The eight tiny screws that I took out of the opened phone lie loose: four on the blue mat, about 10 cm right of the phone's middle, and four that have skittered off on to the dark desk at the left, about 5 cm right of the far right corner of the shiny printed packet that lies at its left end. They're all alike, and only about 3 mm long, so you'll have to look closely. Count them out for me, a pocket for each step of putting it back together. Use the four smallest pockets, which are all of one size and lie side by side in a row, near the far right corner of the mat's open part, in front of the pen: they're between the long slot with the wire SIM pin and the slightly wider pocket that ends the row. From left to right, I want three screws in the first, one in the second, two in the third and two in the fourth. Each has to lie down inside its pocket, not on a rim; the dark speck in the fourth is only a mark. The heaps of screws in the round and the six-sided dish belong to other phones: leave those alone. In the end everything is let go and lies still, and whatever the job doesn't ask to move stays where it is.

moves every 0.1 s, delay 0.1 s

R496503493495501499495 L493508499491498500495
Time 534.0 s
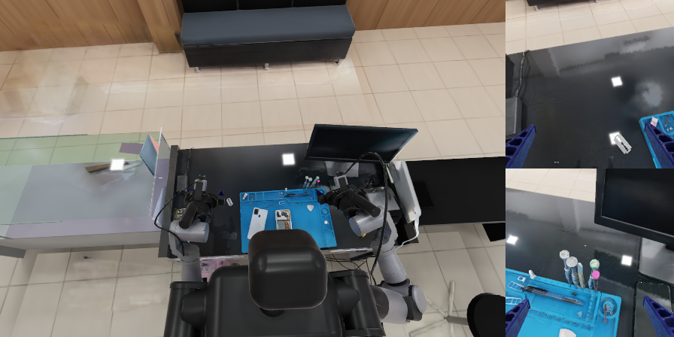C564 R578757355472561574594502533104e615726244 L448752352509557582599502487104e440750247

R493507486490503498495 L487516497481497500495
R487510479485504496492 L483517499477496501492e470482548
R483513472480505495492 L481520499474495501492e467475548
R480514469479505495492 L479524498472495502492
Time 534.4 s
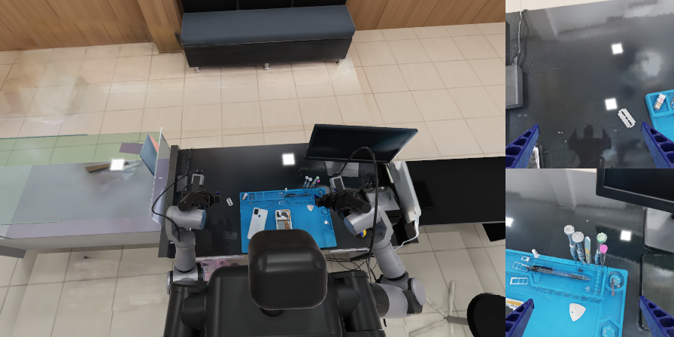C564 R575761348479575563596505526095e615725251 L443759350505578563600499492095e432744260

R480515469478505494492 L480524497473495501492
R480517468477505494492 L478528496472495501492
R480518469478505495492e492489541 L476532496472495502492
R480523468477505495492e490489537 L480542496474495502492
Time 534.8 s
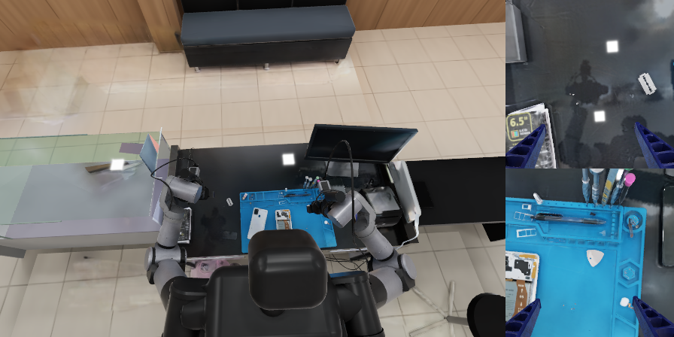C564 R567769334490593536599505515083e612724267 L435771348502596527600498500083e419729276

R484527467476505494492 L482550495476495501492e510476532
R484536472480505496492 L491547496485497500492e507486518
R487544477484504496492e485505513 L492538498495499501492
R494540485490502497492e496498507 L499521499499500500492
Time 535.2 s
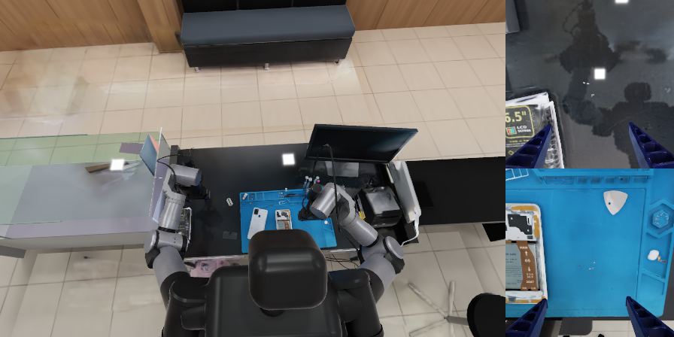C564 R560782321498600506600502507071e606724278 L429789347500600501600500505072e420721286

R500533495496501499492 L500508498499500500492
R502518500499501499492 L500501500500500500492
R500506498499500500492e501498501 L501500500500500500492e497496501
R499500500500500500492e502496502 L501500500500500500492e497496501
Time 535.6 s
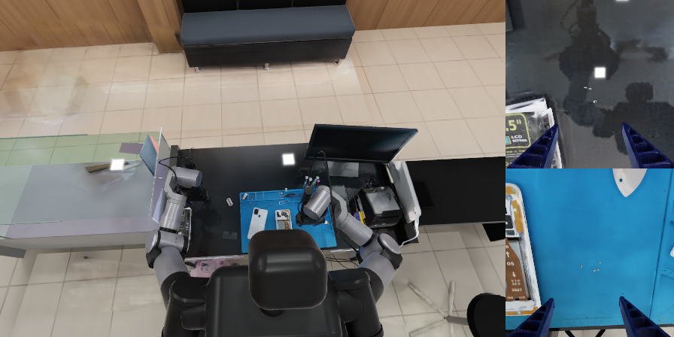C564 R559793318500600500600500505059e605725279 L429793347500600500600500505060e421722286

R501500500500500499492 L499500501500500501492
R500500500500500500492 L500500501500500500492
R500500500500500500492 L502500500500500500492
R500500500500500500492 L501500500500500500492
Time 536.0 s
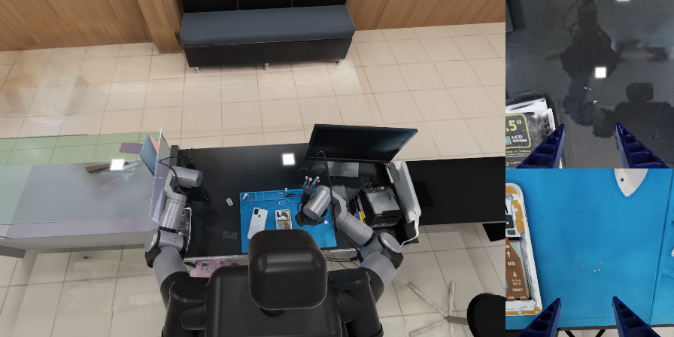C564 R559793318500600500600500505047e605724279 L429792347500600500600500505048e421721286

R500500500500500500492 L500500500500500500492
R500500500500500500492 L499500500500500500492
R500500500500500500492 L499500500500500500492
R500500500500500500492 L500500500500500500492
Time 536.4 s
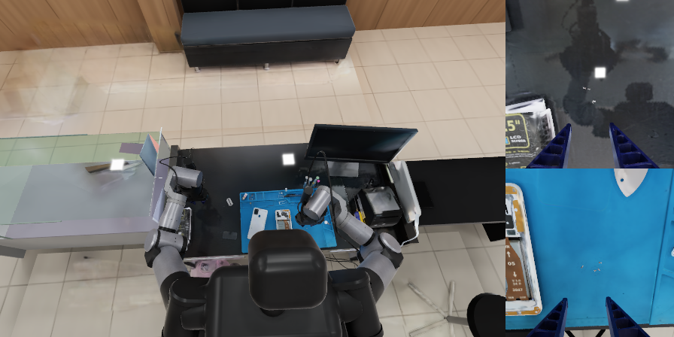C564 R559793318500600500600500505035e605724279 L429792347500600500600500505036e420721286

R500500500500500500492 L500500500500500500492
R500500500500500500492 L500500500500500500492
R500500500500500500492 L500500500500500500492
R500500500500500500492 L500500500500500500492
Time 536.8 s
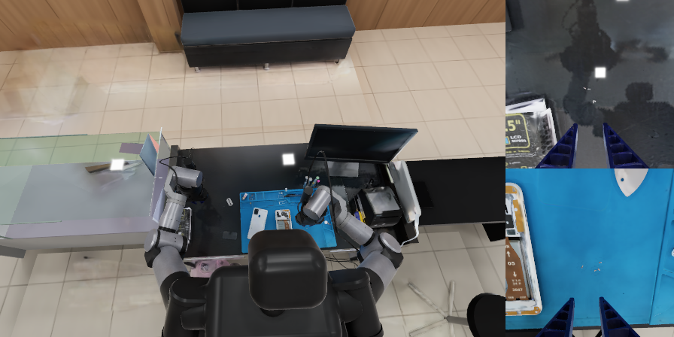C564 R559793318500600500600500505023e605724279 L429793347500600500600500505024e420721286

R500500500500500500492 L500500500500500500492
R500500500500500500495 L500500500500500500494
hold
hold
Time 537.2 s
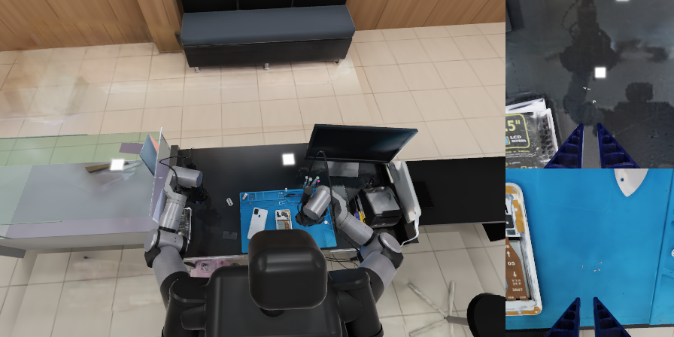C564 R559793318500600500600500505014e605724279 L429793347500600500600500505015e421721286

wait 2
R499507503504509500500 L499503501500489500500
R498515506508518499500 L499505502500478500500
R497519503508520499500 L500507502500475500500
R496520503507519500500e501504492 L500507502500476500500
